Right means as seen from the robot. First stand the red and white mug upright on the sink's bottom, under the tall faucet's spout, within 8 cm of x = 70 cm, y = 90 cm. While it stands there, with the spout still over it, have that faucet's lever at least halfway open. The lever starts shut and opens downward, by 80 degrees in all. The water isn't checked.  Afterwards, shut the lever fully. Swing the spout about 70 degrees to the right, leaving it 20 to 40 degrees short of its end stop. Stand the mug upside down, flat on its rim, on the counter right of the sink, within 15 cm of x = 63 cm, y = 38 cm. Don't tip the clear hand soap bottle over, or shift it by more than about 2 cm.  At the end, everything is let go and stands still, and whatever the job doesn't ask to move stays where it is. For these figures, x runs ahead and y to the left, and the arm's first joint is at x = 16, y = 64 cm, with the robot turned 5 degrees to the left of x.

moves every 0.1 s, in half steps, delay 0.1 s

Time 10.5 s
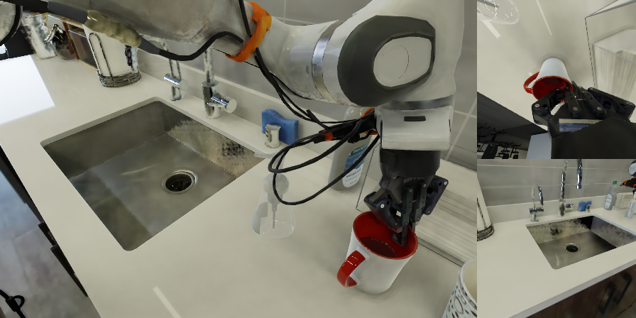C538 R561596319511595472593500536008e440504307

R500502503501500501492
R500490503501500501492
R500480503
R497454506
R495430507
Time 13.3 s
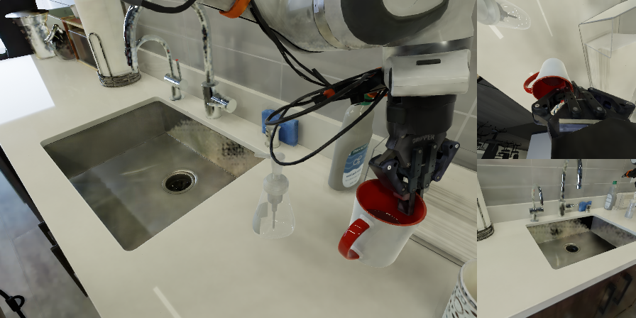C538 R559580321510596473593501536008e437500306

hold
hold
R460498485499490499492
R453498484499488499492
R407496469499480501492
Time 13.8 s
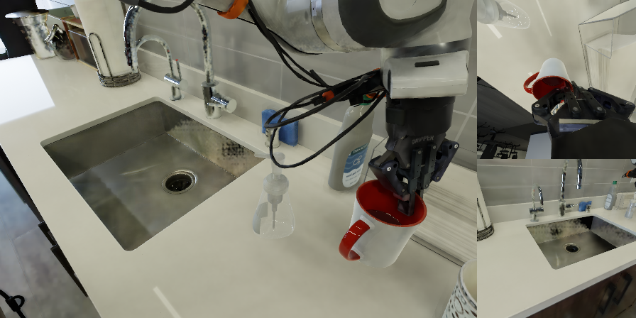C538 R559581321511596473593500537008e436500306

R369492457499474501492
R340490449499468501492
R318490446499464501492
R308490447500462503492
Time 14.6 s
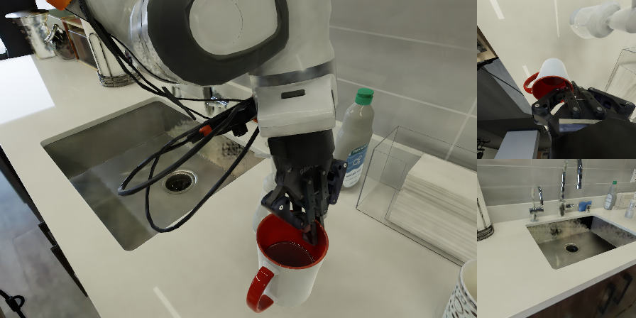C538 R520581310517596477577501564008e403472293

R362484571500460497492
R375482592502460496492
R385480605500462494492
R390478608500462494492
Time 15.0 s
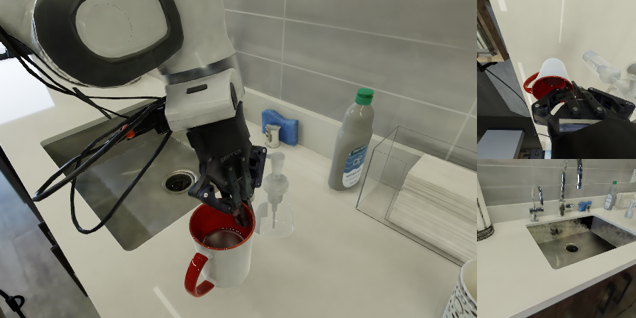C538 R497582321521596482563501577008e386467287

R396478608499464496492
R399478609500464494492
R403478610500466494492
R404480612500466494492
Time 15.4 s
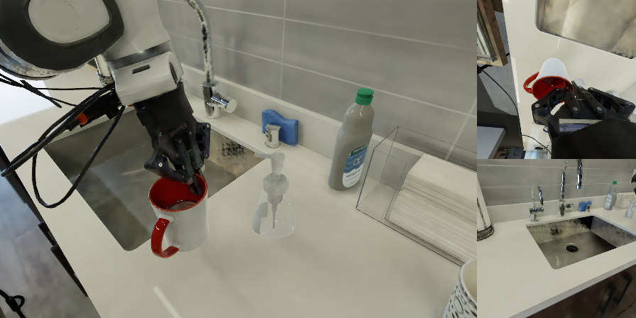C538 R478582339524596486547501588008e377467283

R408488616502468496492
R411496622503468497492
R419510628503470497492
R424520634503470497492
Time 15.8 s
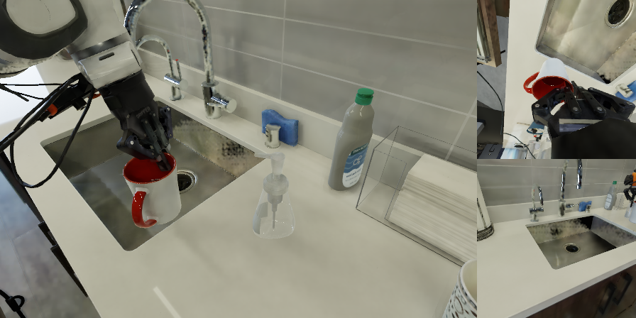C538 R464583353527596490530501595008e372467282

R433534640504472499492
R438546646503472500492
R443556652501472501492
R446558657500472500492
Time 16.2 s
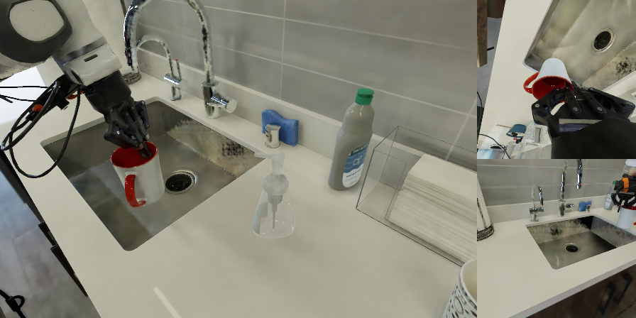C538 R448589372529596497510500600008e374467287

R451560663500470500492
R450562668501470499492
R453570668501470499492
R453576665501472499492
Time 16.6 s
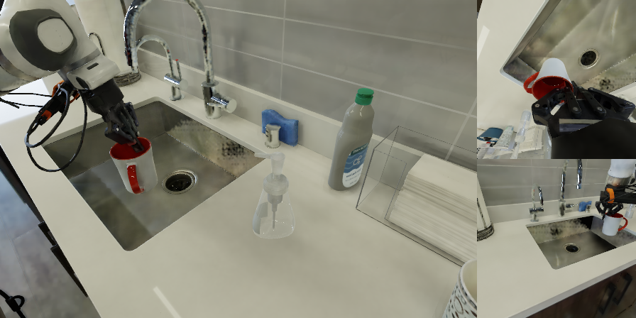C538 R438596388529596501493501600008e381468297

R453586662501472501492
R454594661501472501492
R456602657501472501492
R459608651503474500492
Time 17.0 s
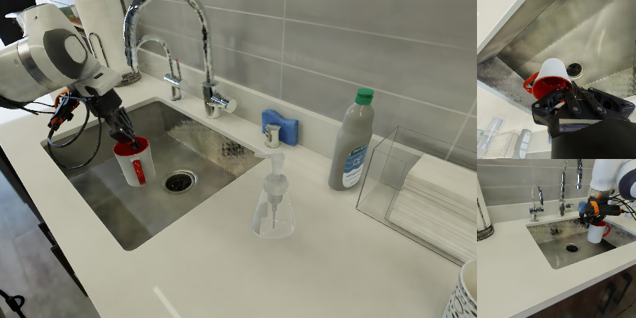C538 R426609408529596507473501596008e390474314

R467612639503480500492
R474612626503484500492
R488604606503490500492
R497596589504494499492
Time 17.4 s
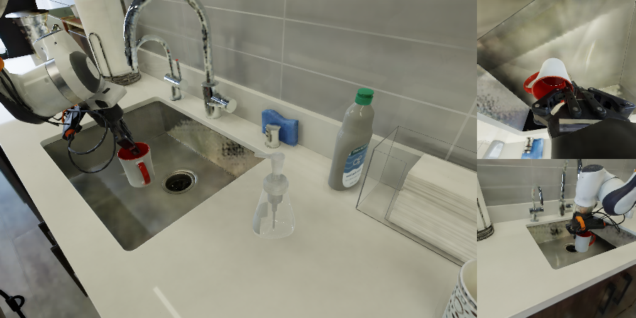C538 R419623421527596510461502592008e395483328

R505580571
R510568559506504497492
R513552547506506497492
R514542542506506497492
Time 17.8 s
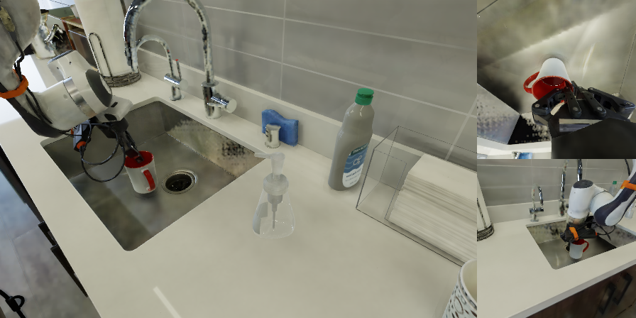C538 R416636428526596511456502590008e398493339

R514528536504506499492
R511518533504506499492
R513510532504506499492
R510510529504506499492
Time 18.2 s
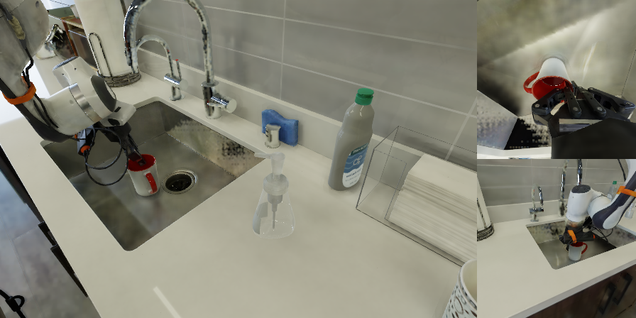C538 R417640430526596511457501590008e399495341

R511510527504506499492
R510510526504504499492
R509510524
R505510517
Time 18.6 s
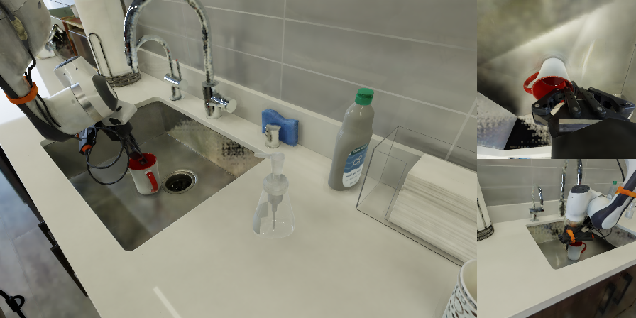C538 R417640432526596512458500591008e399496342

R502510509
R500508500
R499508496
R497508494
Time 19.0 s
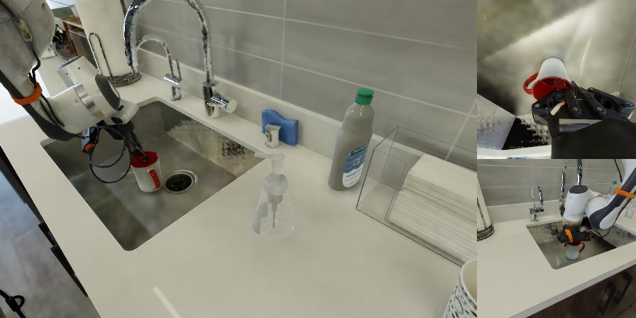C538 R418640434527596513458499591008e399497342

R497508494
R497508494497502500521
R497506494497502500521
R497504494497500500520
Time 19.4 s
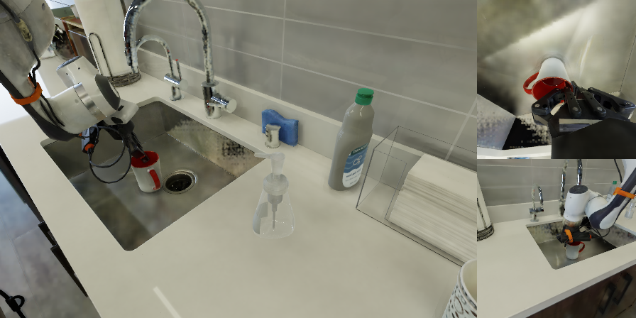C538 R418640434527596513458499591013e399497343

R496494496499500499511
R492456494
R486420491
R500392476502498496515
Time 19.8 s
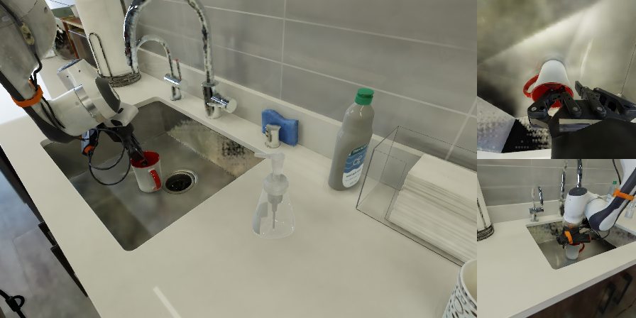C538 R417642434526596512458500591029e399498343

R515372460500494494515
R538370435500490492512
R559374419499486490500
R581384407501482489500
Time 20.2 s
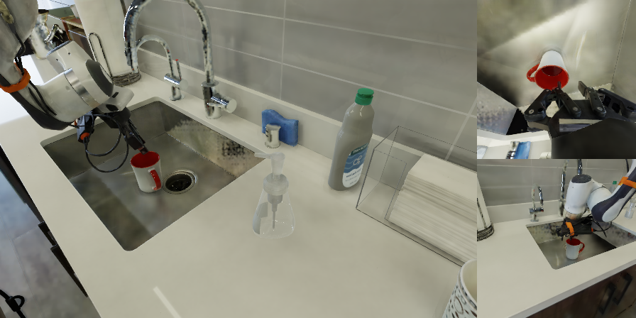C538 R420628434530594517456498590044e397490337

R596390404503478486500
R604394416505474485500
R607394424508472485500
R602392445508472485500
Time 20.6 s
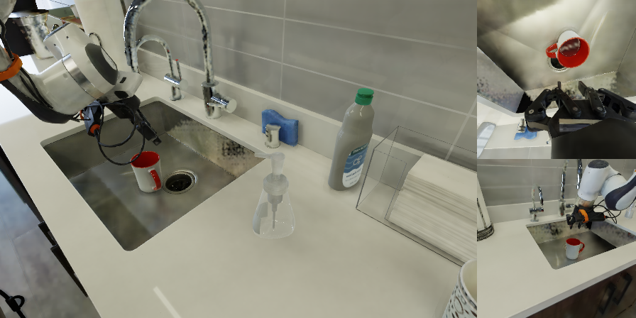C538 R436614426535591521449499586044e397482326

R601390462509472483500
R598388483509472483500
R596388499509472483500
R593398513509474483500
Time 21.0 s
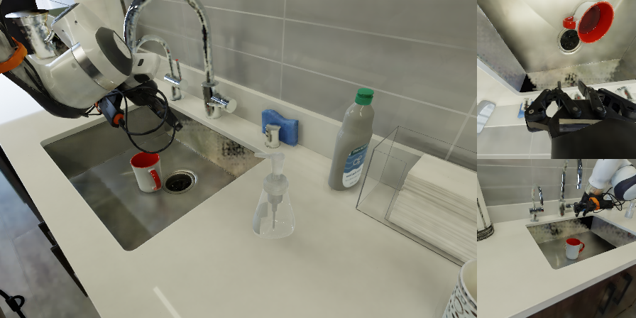C538 R452602423539587529441499581044e398478318

R591408523509476486500
R579434528509480489500
R571456530506482492500
R557490532504486496500
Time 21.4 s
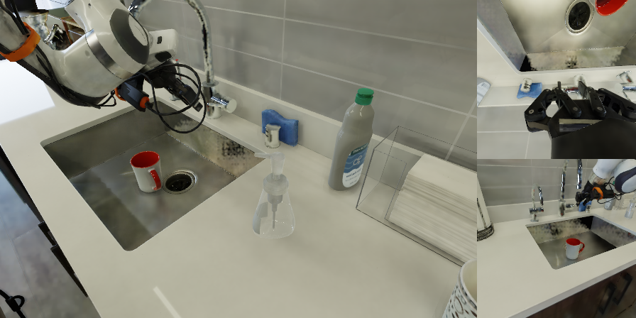C538 R467588426542582538433500574044e400477315

R548516535503488497500
R539536537503492500500
R538548539501492499500
R530532530501494499500
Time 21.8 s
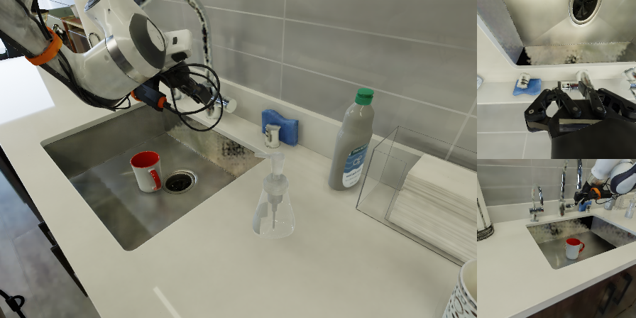C538 R473590430542581540431500572044e404480318

R519514521501494499500
R511496515503494497491
R507484507502494496491
R506482503502496496488
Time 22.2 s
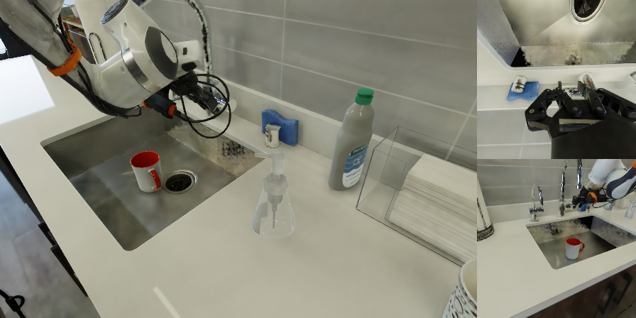C538 R476597433541582541430500571038e408485323

R504482502500496497494
R501486499500496497466
R500490497500496497471
R500492494500498500474
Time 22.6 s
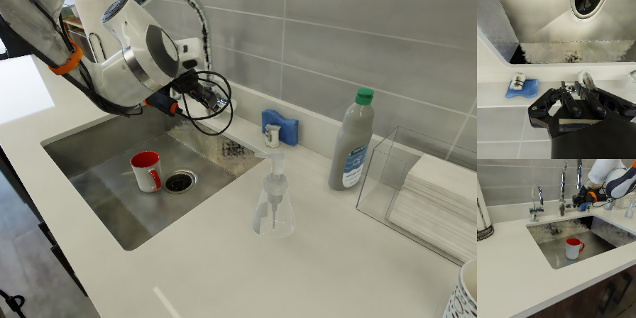C538 R477595434541581542429500570021e408485323

R499494493500500500484
R494496497500500500490
R494496497500500500490
R490510492500500500490
R486524488
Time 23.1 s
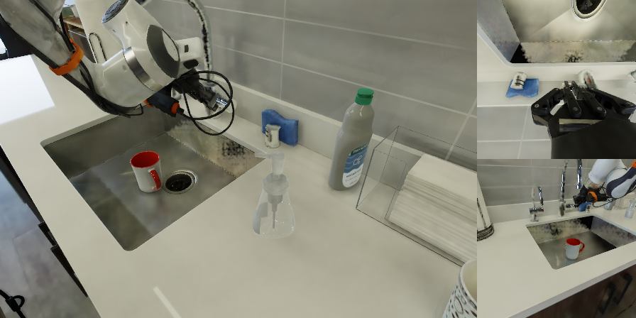C538 R478595434542581542429500570010e408485323

R486550488
R485576487
R490598492
R496618498497502506490
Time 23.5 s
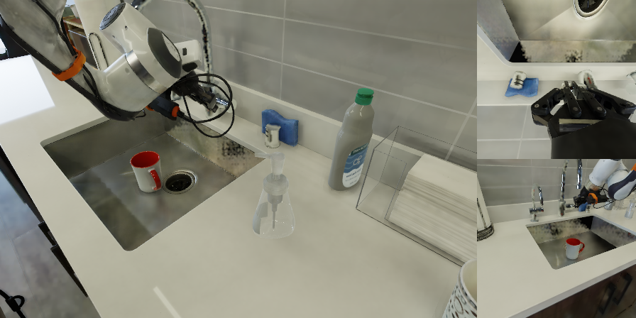C538 R477597434543579544427501569010e407486325

R505622509495504507490
R513614518497504506490
R519594521497504506490
R520574522
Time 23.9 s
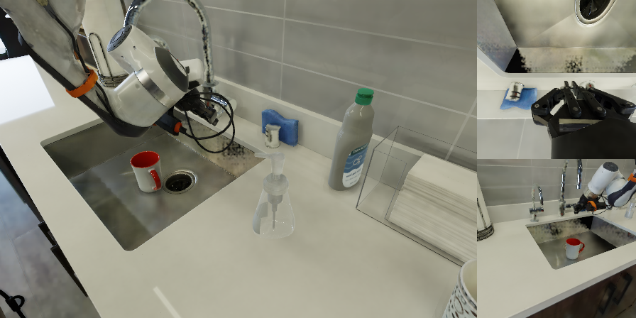C538 R477608433542580543427501569010e408491331

R518554519
R513540518
R511532515
R509528513
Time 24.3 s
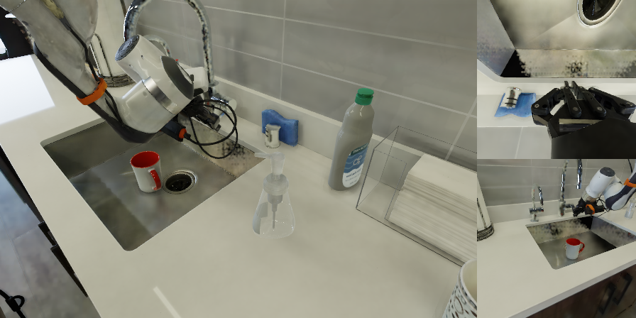C538 R478612434542581542427502569010e409494334

R509528513
R508528512
R508526512
R508526512
R505520509
R503512506
R500506503
R497498500
R494492497
R492486494
R489478491
R485472489
R484468488
R485460487
R484454485
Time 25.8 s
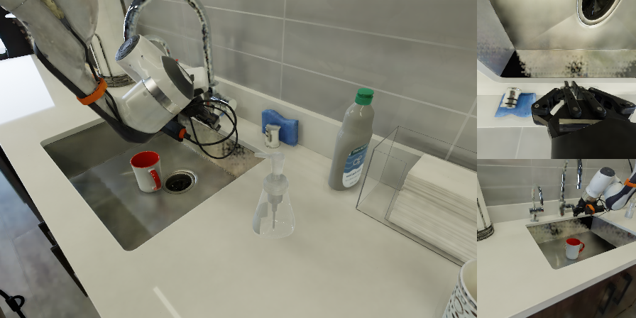C538 R478612434541581542427501569010e409494333

R484450485
R484446485
R485446487
R486444488
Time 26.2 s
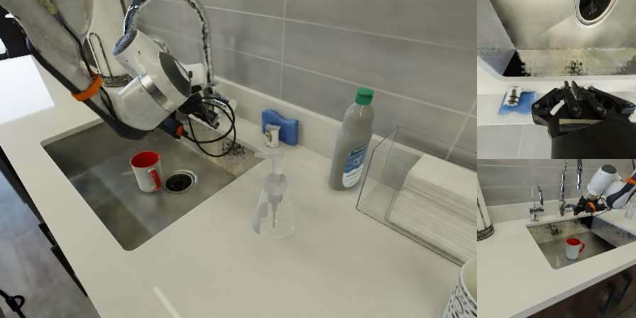C538 R477609434541581542428500569010e409492331

R489444491
R490444492
R492442494
R492442494
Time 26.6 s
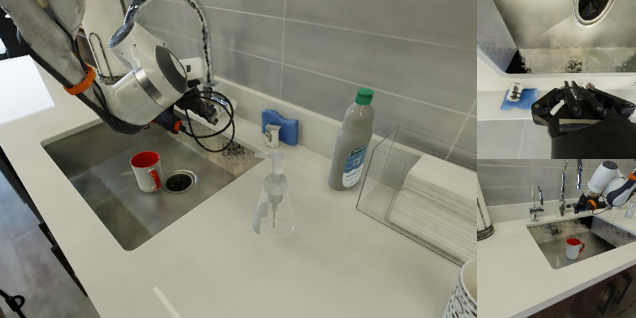C538 R477606433541581542428500569010e409489329

R494442497
R496442498
R497442500
R500440503
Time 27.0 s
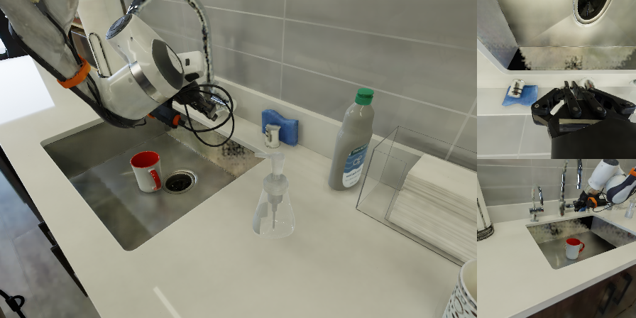C538 R477602433541581542428500569010e409488326

R500440503
R501438504
R503438506
R504438507
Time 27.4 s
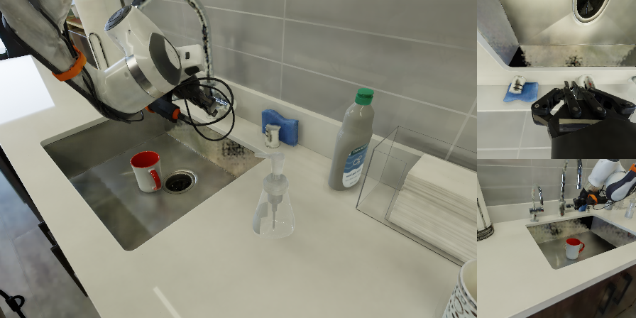C538 R477599433540581542428500569010e409486324

R504438507
R507438507
R507438507
R500500500500500500490
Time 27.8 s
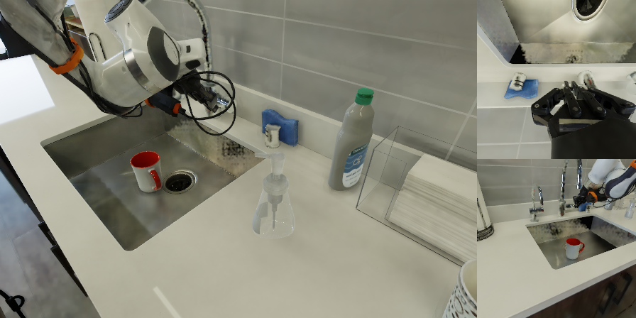C538 R478596434540582542428500569010e409485323

hold
hold
hold
R500498500500500500540
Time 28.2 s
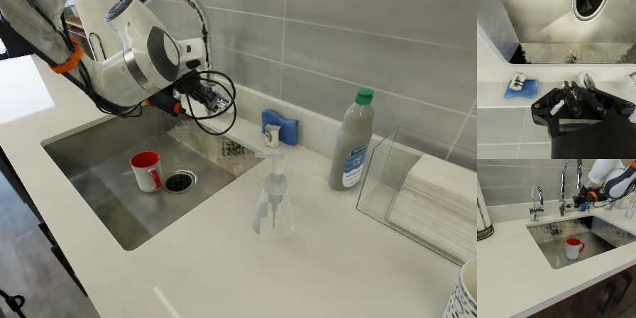C538 R478596434540582541427500569010e409485323

R500498500500500500540
R499496499500500500540
R497496497500500500532
R481466479499502501522
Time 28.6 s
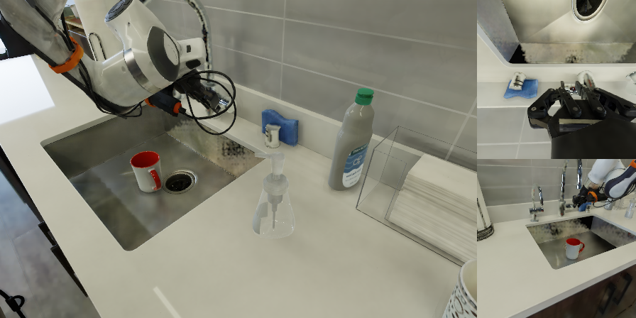C538 R478596434540582542427500569034e409485322

R463436463499502501514
R440410441496504504525
R422394417493506507521
R408390399488508508518
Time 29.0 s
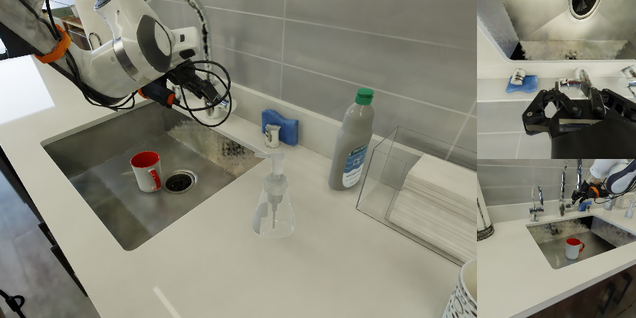C538 R475589434540581544427499569055e406482320

R399392386485510508508
R393392386484510509500
R393394392483510511500
R395390403484510512500
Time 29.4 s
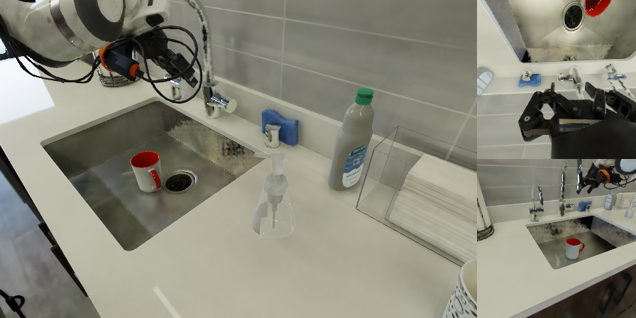C538 R462569423538584539430498572073e390471304

R398386417485510511500
R397382437487510512500
R397380453487508512500
R399390478487508512500
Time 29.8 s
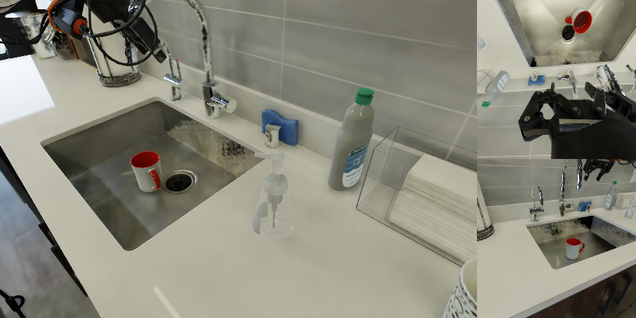C538 R449550414537587533434500575073e374467291

R399398502488508514500
R407424531489508515500
R414448551491510517500
R435484565492510515500
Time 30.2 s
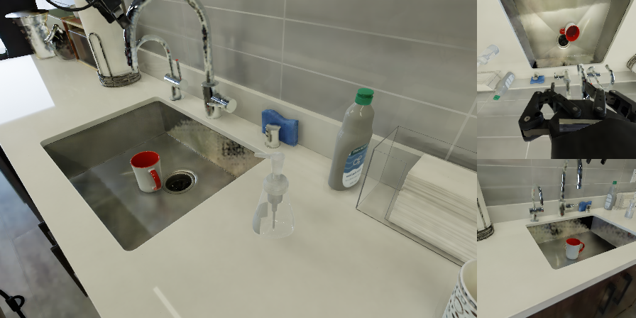C538 R436535413536589528436501576073e367467284

R453512576492510515500
R481542571494510514500
R505560565494508511500
R523572555494506508500
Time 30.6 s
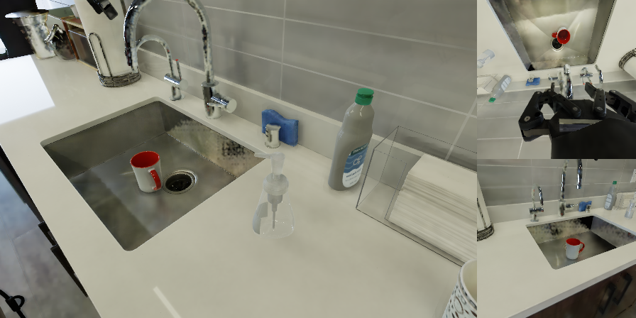C538 R428533422532591526438500578073e370467290

R533574551495506507500
R525554539498504504494
R516532529498504504494
R509514519500504503481
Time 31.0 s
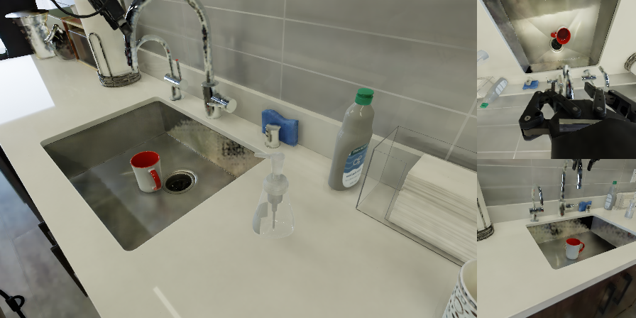C538 R432542427531592523438501579069e377468297

R504504513501506501486
R528502483501488501489
R550504454500470503500
R575506431500454503500
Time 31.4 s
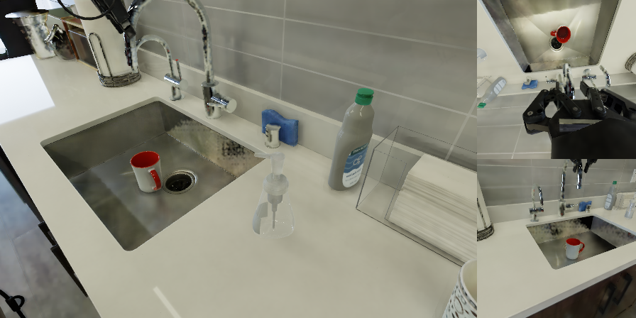C538 R434543428530592524436501577052e378468298

R589504414500448503500
R595502411500444500500
R597502417501442499500
R601502432503442500500
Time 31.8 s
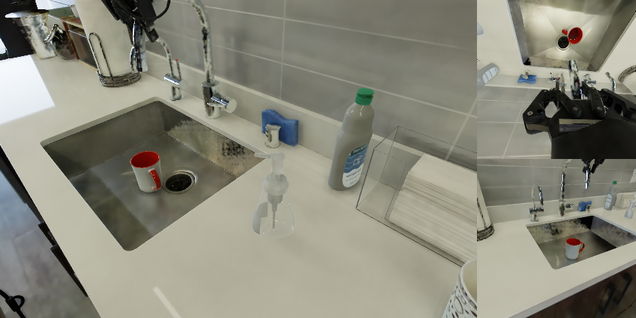C538 R448543418522593530418500558052e378467294

R603502447503440500500
R607502462501440501500
R609504480501440501500
R613504500498438504500
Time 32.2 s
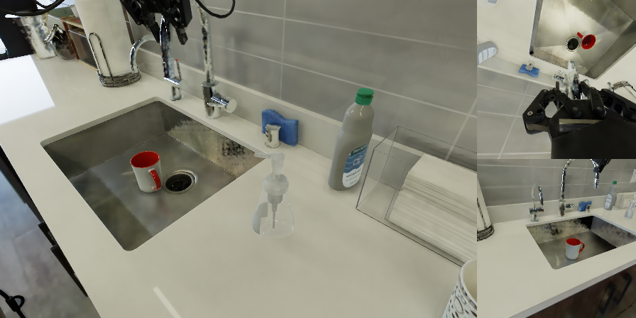C538 R464543409514592536405502532052e382468293

R617506513498438504500
R620506528500438506500
R626506540500438506500
R590504540503454506500
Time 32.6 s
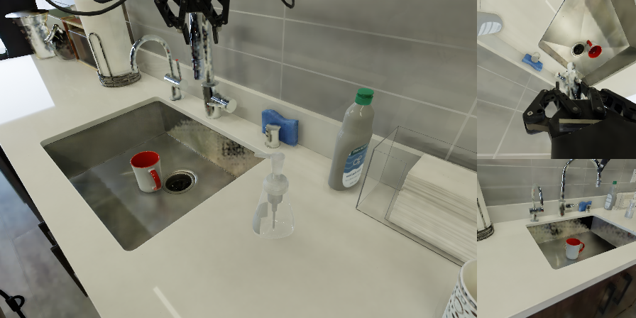C538 R481543407503593537400502503052e392470300

R558504537503472506500
R524502529503484506500
R503500524503490506500
R496496517503492506500
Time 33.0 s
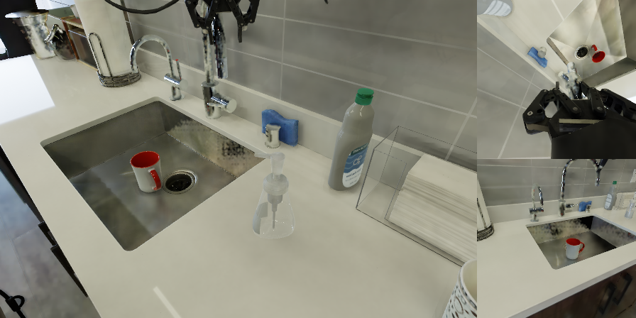C538 R491544409499593536401502490052e402475307

R494496514503494506500
R494500511503496506500
R495502507
R498504504
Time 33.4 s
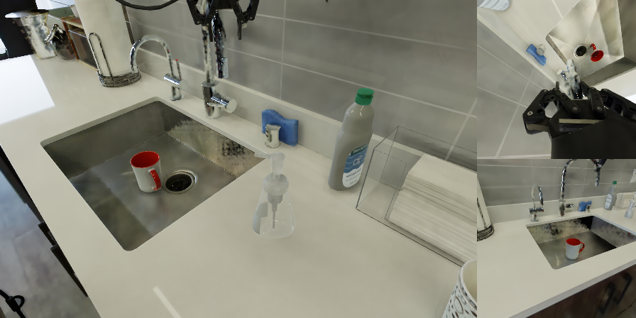C538 R490543411496593537401501488052e403476308

hold
hold
hold
hold
